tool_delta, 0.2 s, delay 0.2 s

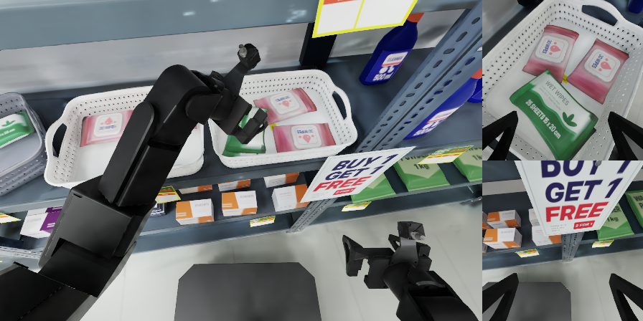R 276 486 82, -1 67 74, 100 0 1, 99. L 12 341 316, 55 71 45, 64 0 -77, 99. Base. Camera 466, 0 87 50, 100 0 0

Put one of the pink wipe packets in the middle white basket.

R500500500500500500500 L535516546486489512500 B500500500
